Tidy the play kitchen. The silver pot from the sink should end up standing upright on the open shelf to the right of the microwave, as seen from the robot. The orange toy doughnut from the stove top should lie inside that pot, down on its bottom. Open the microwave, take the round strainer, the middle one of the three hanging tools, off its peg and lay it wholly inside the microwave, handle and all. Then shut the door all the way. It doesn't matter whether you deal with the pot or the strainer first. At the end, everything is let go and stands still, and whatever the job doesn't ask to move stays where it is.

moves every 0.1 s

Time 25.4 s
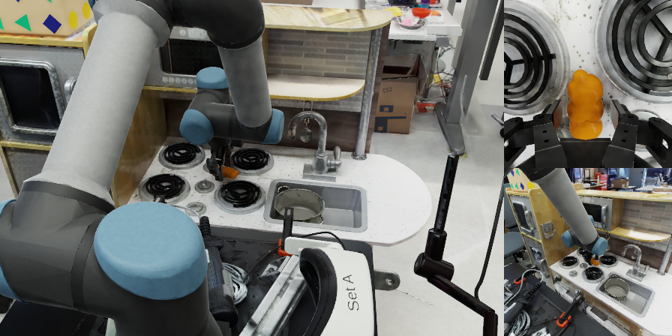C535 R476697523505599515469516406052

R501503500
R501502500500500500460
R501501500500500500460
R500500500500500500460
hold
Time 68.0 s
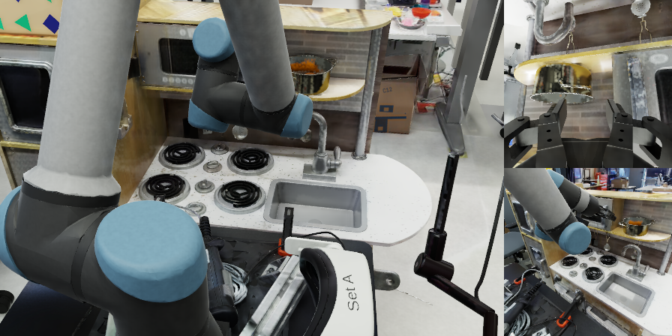C535 R505616511534551579408500539043

R480497501501490499500
R482497501501490500500
R484497501501491500500
R487498501501493500500
R488498500500493500500
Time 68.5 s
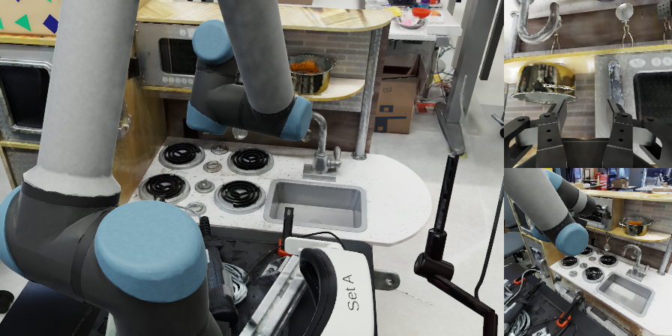C535 R499616511526550583405499530043

R489498500500494500500
R490498500500494499500
R491498500500495499500
R492498500501495499500
R492498501501496500500
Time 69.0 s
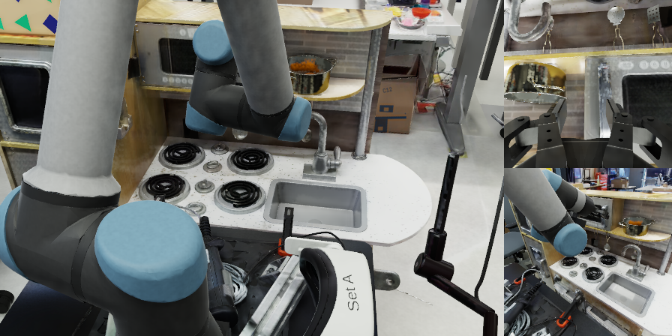C535 R496616511521550584403500525043

R493497501501496500500
R494498501501496500500
R494498500500497500500
R495498500500497500500
R496498500
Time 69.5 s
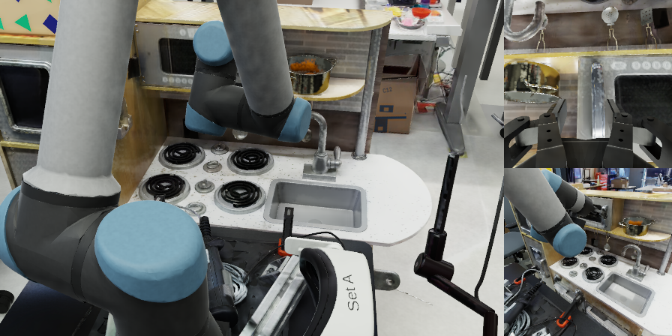C535 R494616511518550585402499521043

R496498500500497500500
R496498500
R496498500
R496498500501497499500
R496498500
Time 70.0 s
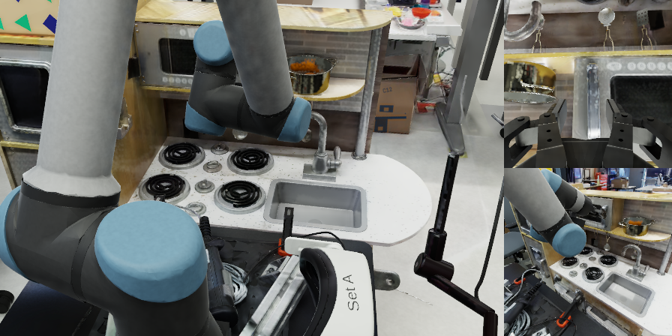C535 R493616511516550585402499519043

R496498500
R496499500500497500500
R496499500
R497499500
R498499500
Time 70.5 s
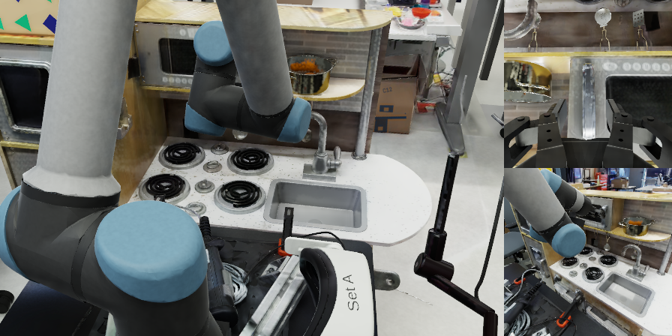C535 R491616511514550585401499517043

hold
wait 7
R501502505
R501505509
R501507512
R501509514
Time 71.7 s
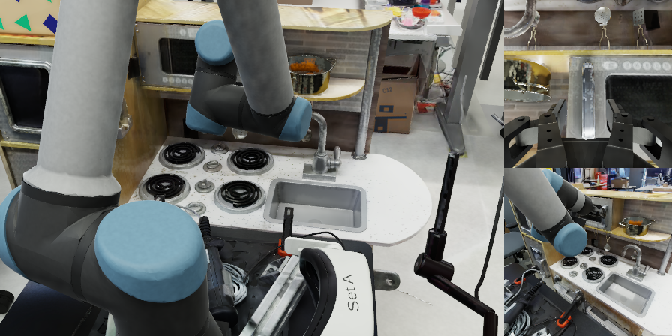C535 R492616513514550586401500516043

R501509514
R501509513
R501508512
R501507511500500500493
R501507510500500500493
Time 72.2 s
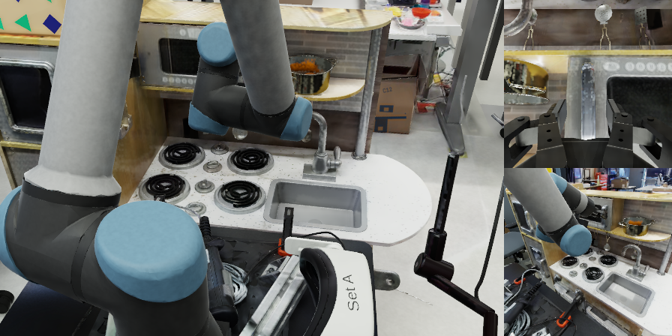C535 R492618516514550586401500516043

R501507509500500500493
R500507509
R500506508
R500506508
R500505507
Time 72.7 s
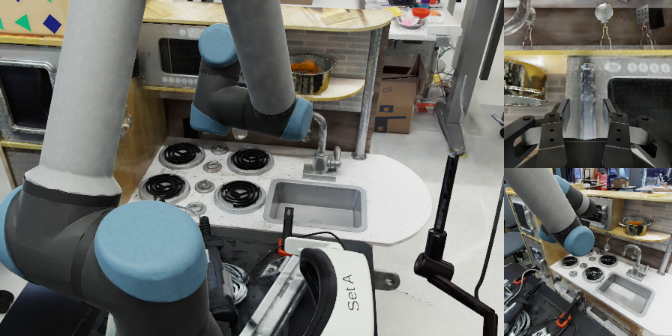C535 R492619518514550586401500516036

R500505507
R500505506
R500505506
R500505505
R500505505
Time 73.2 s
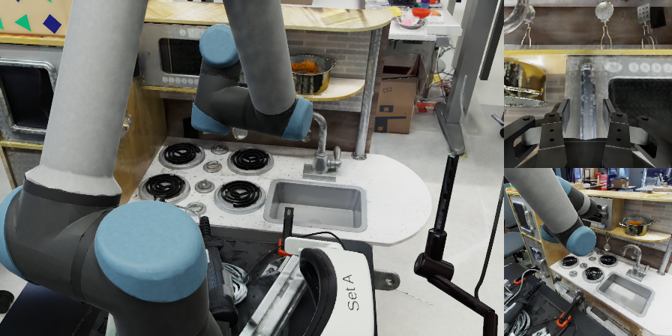C535 R493620520514550586401500516036

R500505505
R500505505
R499505505
R499505505
R499505504
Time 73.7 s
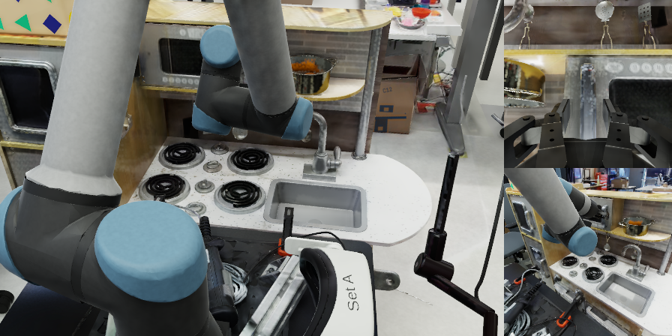C535 R493620521514550586401500516036

R500505504
R500505504
R500504504
R499504503
R499504503500500500464
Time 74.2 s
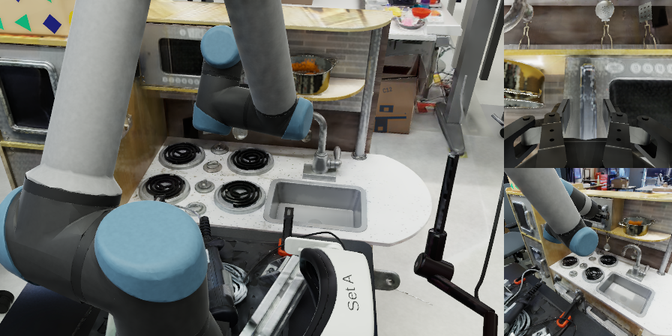C535 R493621522514550586401500516036

R499503502500500500464
R499503502500500500464
R499503501
R500502501500500500477
R501500498500500500483
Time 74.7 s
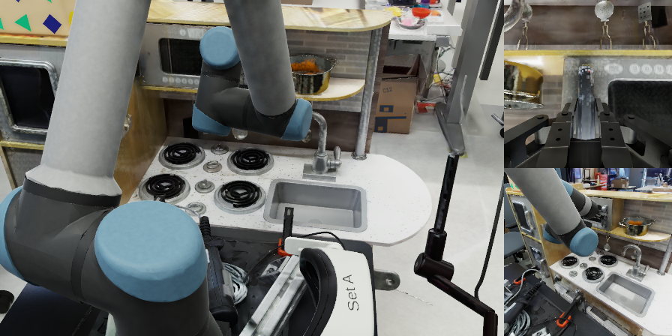C535 R492621522514549586401500516017

R501500498500500500483
R500500498500500500483
R501500498
R501500498
R501500498
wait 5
R499500494499503500490
R497500488499505500490
R496500483499507500490
R496500483500507500490
R495500482500508500490
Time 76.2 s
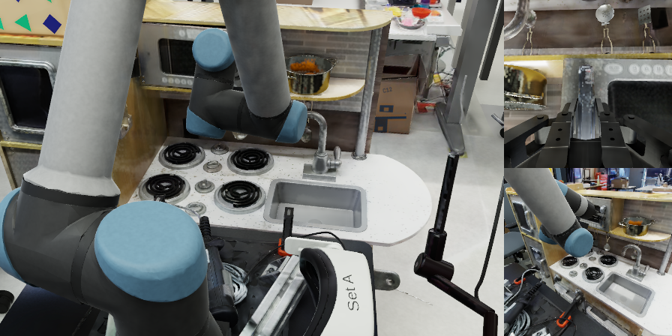C535 R491621518517550585402500520017

R494500481500509500490
R493500479500510500490
R492500478500510500490
R491500477500511500490
R491500476500511500490
